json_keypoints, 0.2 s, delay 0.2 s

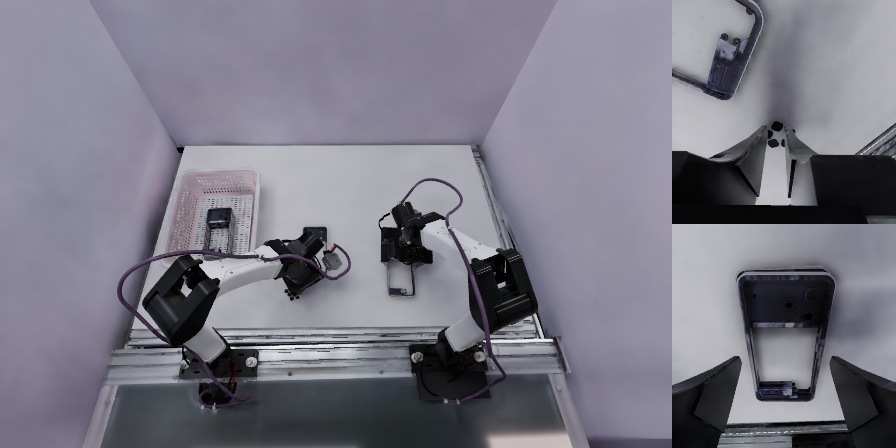R 267 -210 43, 26 -2 -97, -7 -100 0, 91. L 200 97 23, 13 -23 -97, -88 -48 -1, 20. Camera -158 5 961, 52 -2 -85, -3 -100 1
{"right": {"points": [235.6, -208.0, 159.2, 270.9, -154.6, 43.5, 263.0, -265.6, 43.4]}, "left": {"points": [184.4, 123.6, 138.4, 182.4, 87.0, 22.5, 217.3, 106.0, 22.7]}}

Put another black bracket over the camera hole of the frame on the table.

{"right": {"points": [235.7, -207.9, 159.2, 271.0, -154.5, 43.4, 263.0, -265.7, 43.3]}, "left": {"points": [184.5, 123.0, 132.7, 182.2, 86.7, 16.7, 217.3, 105.9, 16.8]}}
